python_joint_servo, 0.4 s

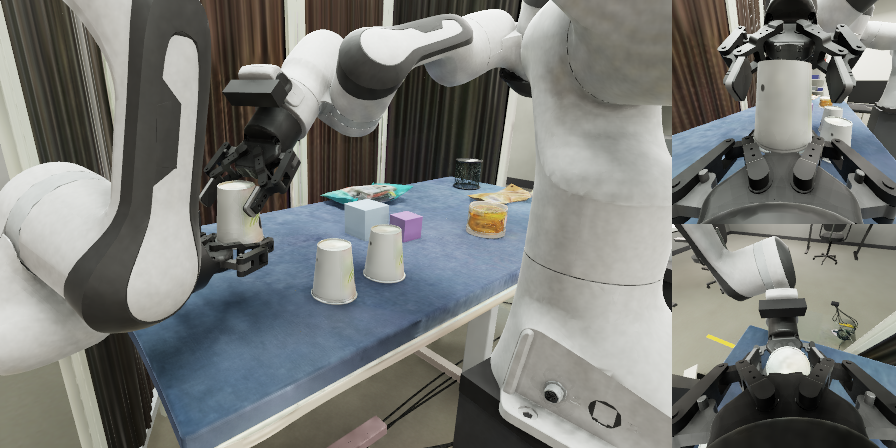R joints 9 75 67 -86 -33 150 -99, 361 473 157, -30 68 -66, 91 41 1, 79. L joints 56 41 3 -121 -61 84 120, 384 440 88, 46 -88 -8, -88 -47 0, 61. Camera -152 632 302, 79 -52 -32, -55 -84 0
right.servo_j([0.152, 1.312, 1.178, -1.496, -0.569, 2.617, -1.731])
right.gripper.move(0.079)
left.servo_j([0.970, 0.721, 0.045, -2.104, -1.063, 1.464, 2.094])
left.gripper.move(0.061)

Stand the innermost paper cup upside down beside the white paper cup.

right.servo_j([0.162, 1.309, 1.172, -1.485, -0.547, 2.621, -1.756])
